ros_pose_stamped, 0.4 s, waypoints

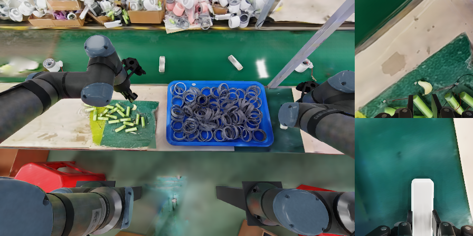R 361 -505 15, 0 0 -100, -30 -95 0, 27. L 430 223 82, -1 -1 -100, -63 -78 1, 27. Camera 76 -1 755, 36 1 -93, 0 -100 -1
right_pose: {position: {x: 0.3606, y: -0.5050, z: 0.0152}, orientation: {x: 0.988, y: -0.151, z: 0.002, w: 0.000}}
right_gripper: {position: 0.0274}
left_pose: {position: {x: 0.4303, y: 0.2227, z: 0.0816}, orientation: {x: 0.943, y: -0.332, z: -0.002, w: 0.004}}
left_gripper: {position: 0.0273}

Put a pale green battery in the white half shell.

right_gripper: {position: 0.0002}
left_pose: {position: {x: 0.2900, y: 0.2936, z: 0.0720}, orientation: {x: 0.866, y: -0.500, z: 0.000, w: 0.003}}
left_gripper: {position: 0.0265}
